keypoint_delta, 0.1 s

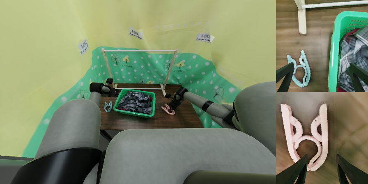R 328 638 408, -4 100 4, 78 1 63, 46. L -222 497 458, 6 82 58, 100 -1 -10, 89. Base. Camera 677, 0 72 69, 100 0 0

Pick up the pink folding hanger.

R499500500504500503497500498 L503499499508498499499500503 B500500500
